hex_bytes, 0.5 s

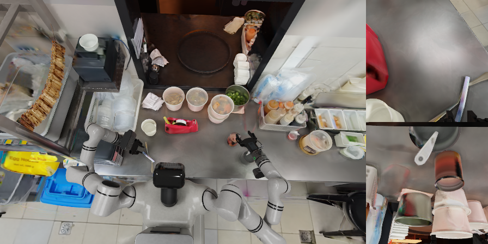R 342 985 359, -20 50 85, -96 7 -26, 61. L -226 1111 313, 50 87 -4, -33 15 -93, 26. Camera 1185, 2 92 40, 100 -2 0

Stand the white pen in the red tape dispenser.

80080080080080080000071D8288D864874098599D
